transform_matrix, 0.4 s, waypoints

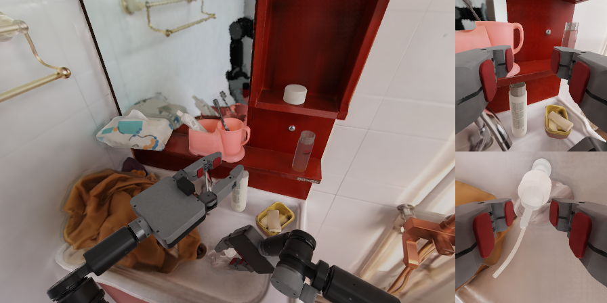R 464 -2 -344, 33 41 -85, -54 -65 -53, 63. L 529 -12 59, 73 -69 0, -69 -73 -4, 67. Base. Camera 75 -1 475, 78 -1 -63, -1 -100 0
right matrix: 0.772 -0.544 0.327 0.464 -0.635 -0.652 0.414 -0.002 -0.012 -0.527 -0.850 -0.344; gripper: 0.063
left matrix: -0.027 -0.685 0.728 0.529 -0.025 -0.727 -0.686 -0.012 0.999 -0.036 0.002 0.059; gripper: 0.067
base: 0.000 0.000 0.000

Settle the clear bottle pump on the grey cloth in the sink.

right matrix: 0.773 -0.544 0.326 0.457 -0.634 -0.652 0.415 -0.012 -0.013 -0.528 -0.849 -0.324; gripper: 0.064
left matrix: -0.027 -0.685 0.728 0.529 -0.026 -0.728 -0.686 -0.012 0.999 -0.037 0.002 0.060; gripper: 0.066
